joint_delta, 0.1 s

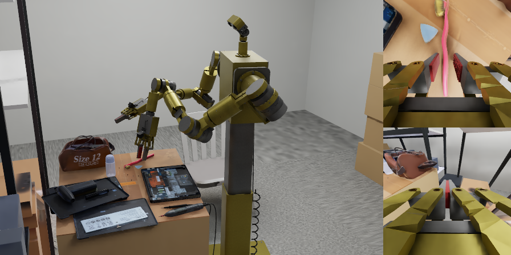R joints -81 59 -137 118 -8 -35 -142, 618 -216 95, 80 51 -31, 54 -84 0, 0. L joints -138 -111 154 -73 -19 117 -109, 501 121 24, 23 21 -95, 67 -75 0, 27. Torso joints 391. Base. Head 0 43. Camera 509 2003 852, -12 -93 -34, -99 13 0

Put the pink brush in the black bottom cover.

L500500500500500500500499 B500500500 E500500
